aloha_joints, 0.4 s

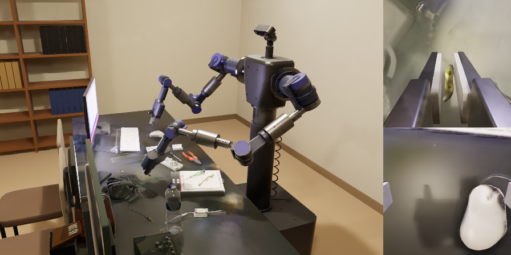R joints 117 -60 -77 -103 24 113 12, 529 -477 111, 37 -3 -93, -8 -100 0, 90. L joints 33 80 -43 -57 -51 63 12, 698 97 58, 30 -45 -84, -84 -54 -1, 9. Camera 1028 1676 890, -32 -88 -34, -94 34 0
[0.575, 1.392, -0.745, -0.986, -0.895, 1.102, 0.214, 0.10, 2.034, -1.051, -1.344, -1.800, 0.419, 1.968, 0.209, 1.00]

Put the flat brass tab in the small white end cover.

[0.581, 1.488, -0.685, -1.075, -0.875, 1.146, 0.181, 0.06, 2.031, -1.048, -1.339, -1.800, 0.422, 1.960, 0.207, 1.00]
